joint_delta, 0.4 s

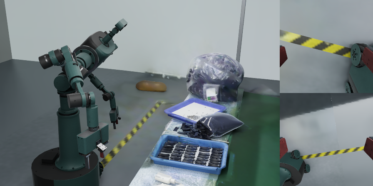R joints 97 21 62 46 -23 63 -35, 493 -874 128, 0 0 -100, -41 -91 -1, 86. L joints -83 -89 105 -103 18 46 -23, 300 411 -334, 10 1 -99, 1 -100 -1, 86. Base. Camera 844 -2032 864, -13 93 -34, 99 14 0

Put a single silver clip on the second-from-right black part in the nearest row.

B517511522
